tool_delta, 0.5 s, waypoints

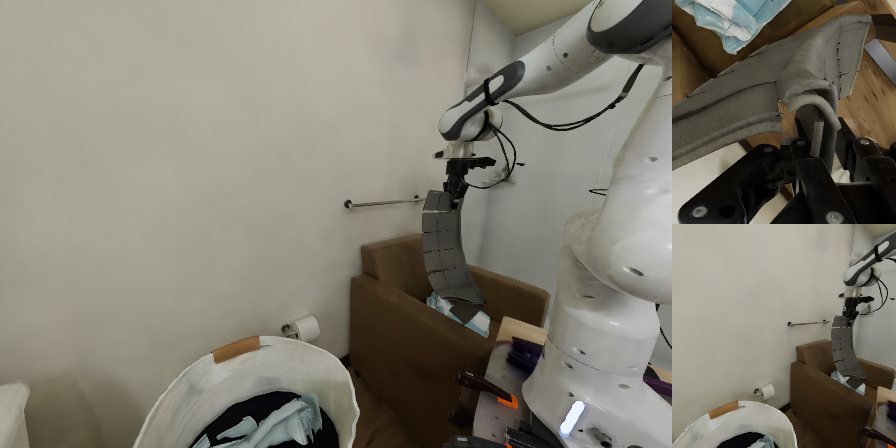R 447 112 841, 0 100 0, 4 0 -100, 23. Camera 446, 0 22 98, 100 -1 0

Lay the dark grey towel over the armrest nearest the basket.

R529484507499501499477
